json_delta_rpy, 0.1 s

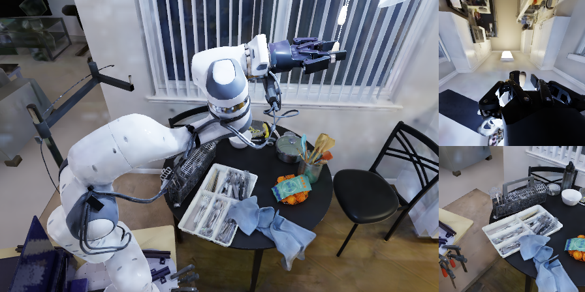R 131 -605 1088, -15 -98 13, 99 -15 0, 50. Camera -482 -216 1399, 72 -12 -68, -17 -99 0

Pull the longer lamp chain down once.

{"arm": {"position": {"x": 2.0, "y": 13.0, "z": -1.8}, "grip": 0.64}}
